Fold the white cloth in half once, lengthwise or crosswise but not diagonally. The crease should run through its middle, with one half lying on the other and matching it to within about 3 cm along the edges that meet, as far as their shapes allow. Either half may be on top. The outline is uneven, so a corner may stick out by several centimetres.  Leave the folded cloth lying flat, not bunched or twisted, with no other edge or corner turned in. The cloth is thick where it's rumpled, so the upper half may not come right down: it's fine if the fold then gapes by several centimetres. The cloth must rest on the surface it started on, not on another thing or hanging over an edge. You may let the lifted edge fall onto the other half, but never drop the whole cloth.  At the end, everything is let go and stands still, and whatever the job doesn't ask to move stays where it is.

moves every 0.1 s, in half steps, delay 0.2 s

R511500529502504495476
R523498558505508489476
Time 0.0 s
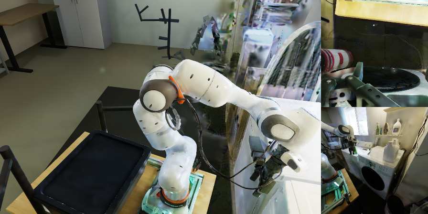C536 R585693377462591485525526593088e497599412

R532498582507512484479
R537494595509514480489
R540490598508514477500
R538488598508516477500
R538488598508516477500
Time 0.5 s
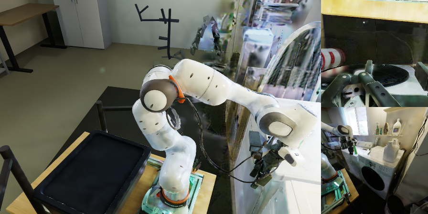C536 R589695388467594490531520593064e496600412

R538488598508516477500
R536488597508516477500
R537490595508516477500
R537490595508518477500
R537492595510518478500
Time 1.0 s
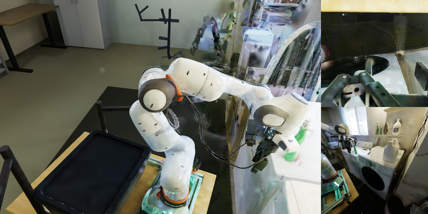C536 R596694406479598498541511591064e493601413

R538494593510518478500
R540494592510516478500
R541494590510516478500
R546496590510516478500
R549498587509518480500
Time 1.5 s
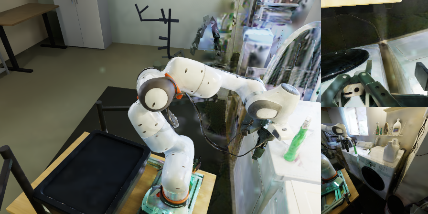C536 R604693423492600505550500587064e492601413

R552500586509518480500
R558504587510516483500
R562504586512514483500
R567504586511514485500
R571502586513514486500
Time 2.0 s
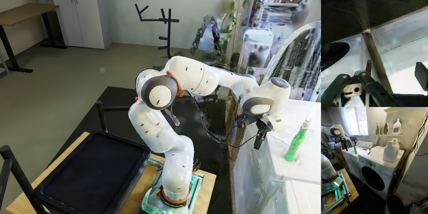C536 R613693438506599510556489582064e493601414

R576502586513514486500
R579502583512514488500
R583502580512514488500
R586502577512514488500
R583502569512512488500
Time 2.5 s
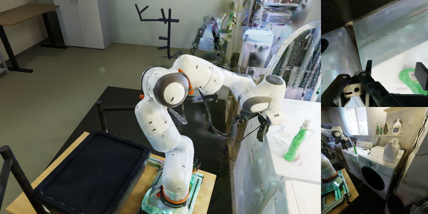C536 R625695452518597514560478577064e500599415

R565502551508510492500
R558500543507508494500
R554498537505508493500
R550496535505508493500
R545496533504508495500
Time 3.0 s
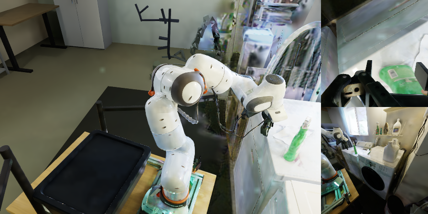C536 R635696462526595518563470572064e511598415

R538496528504506495500
R534496522504506495500
R531496518503504497500
R530496517502504496500
R530496517
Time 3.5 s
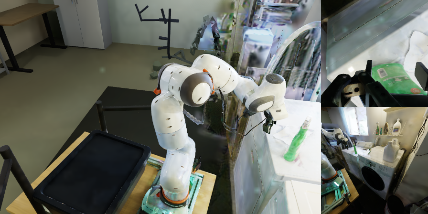C536 R641696467530594519564466569064e517597414

R527496518502504496500
R522494514
R518494508
R515494505
R514494504
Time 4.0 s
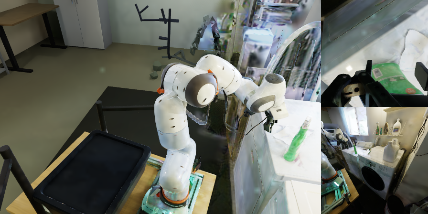C536 R643697469531593519564464568064e520598414

R514494504
R514492504
R512494503
R508496501
hold
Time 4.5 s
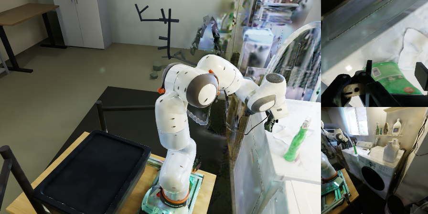C536 R644696470532593519564464568064e521598414

hold
hold
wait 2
R517518510500502496500
R539538521502506490500
R556554531504506486500
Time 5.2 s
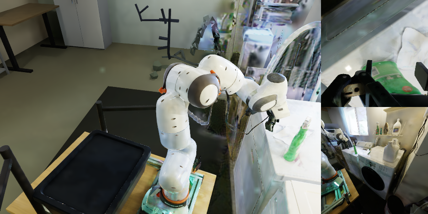C536 R646696470532593519564464568064e523598413

R564566539506506487500
R567566541509506489500
R554550537511504494500
R554550541511504494500
R558554541510506493500
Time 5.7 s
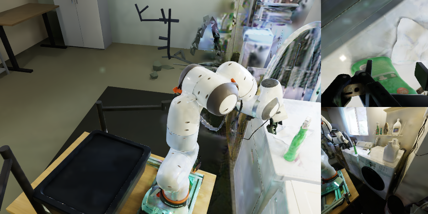C536 R655704474543589515563459566064e537600408

R561562549507506490500
R558566552507506490500
R543554545505504493500
R539546541503502493500
R535536535503502493500
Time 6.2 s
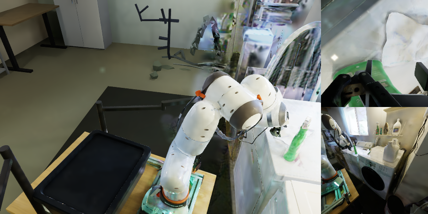C536 R665713478550585516563452561064e555606402

R532532532501502492500
R526530529501500494500
R523526528
R517524525502498496500
R516520522500500496500
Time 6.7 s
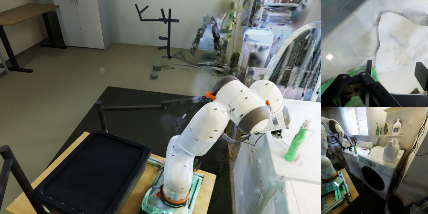C536 R672719482554583516562448559064e564612404

R513520521
R511520520500498496500
R509520519
R505516518
R502512516
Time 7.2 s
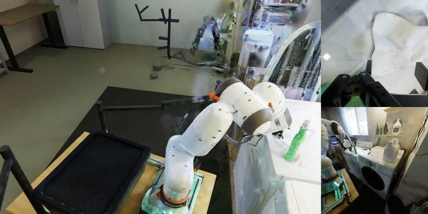C536 R675721484556581516562446558064e567614405

R498510514
R497508512
R495508511
R495506511
R496504509
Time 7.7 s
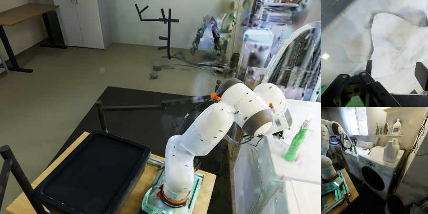C536 R676723485556581516561446558064e569615406

R498502504
hold
hold
hold
hold
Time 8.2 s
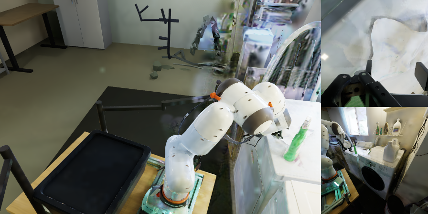C536 R676723486556581516560446559064e569616408

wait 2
R496506500
R494510499
R492512499
R492516499
R490518498
R490516498
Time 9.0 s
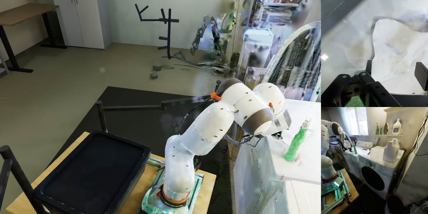C536 R675724486556581516560446559064e569616408

R494518499
R496518500
R498514499
R500514500
R504514502
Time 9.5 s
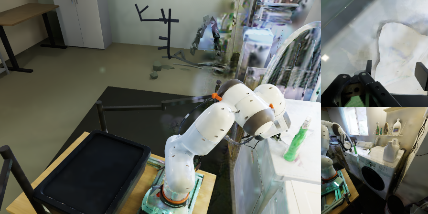C536 R674728486556581516561446559064e570617408

R505512502
R505514502
R507516505
R507514505
R507514505
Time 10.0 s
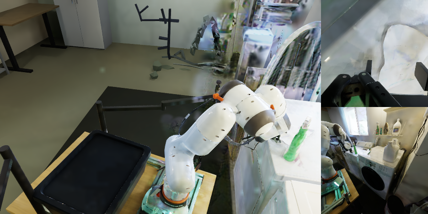C536 R675730486556581516561446559064e571618408

R507514503
R505514502
R505520502
R504526502
R504528502
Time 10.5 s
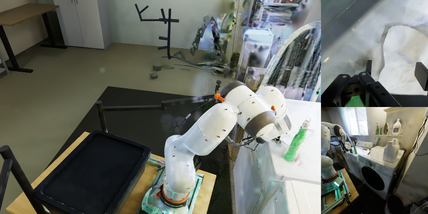C536 R676732486557581516560446559064e573620409

R502532501
R500500500500500500500
R500500500
hold
hold
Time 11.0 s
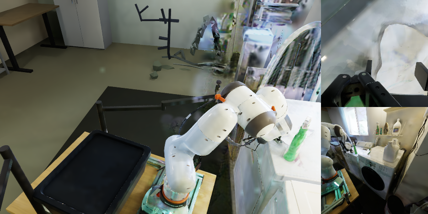C536 R677732487558580517559445559064e573620409

R498500499500500500460
R498500499500500500460
R498500499500500500460
R498500499500500500460
R498500499500500500461
R498500499500500500471
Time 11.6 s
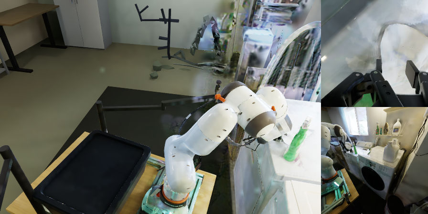C536 R677732486558580517559445559034e573620409

R498500499500500500481
R498500499500500500491
R498500499500500500492
R498500499500500500492
hold
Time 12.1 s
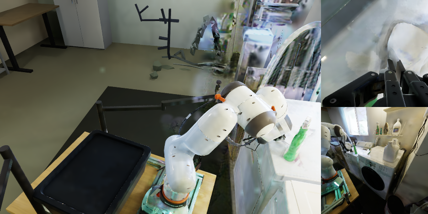C536 R677732487558580517559445559008e573620409

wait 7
R501464503497502503492
R503428508495502507492
R506396511492502508492
R507374510488500508492
R504404500489500506492
R501444492491498505492
R498480486491498505492
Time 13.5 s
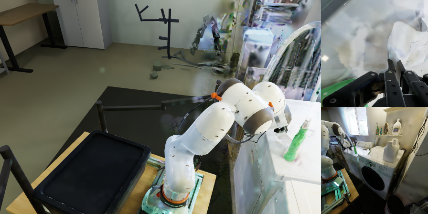C536 R678719490556582516562447558008e569617409

R498500484493498506492
R498504486495498507492
R496504489495498507492
R496502494496498505492
R496502498
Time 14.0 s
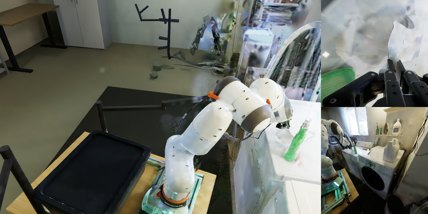C536 R679714489555582514563449559008e567614408

R497502501
hold
hold
hold
hold
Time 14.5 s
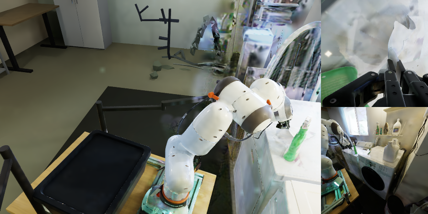C536 R678714489554584513563451560008e567614408

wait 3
R507464505499500502492
R510428511496500505492
R516396514493500506492
R519374517491500505492
R520368515489500504492
R520370515489500504492
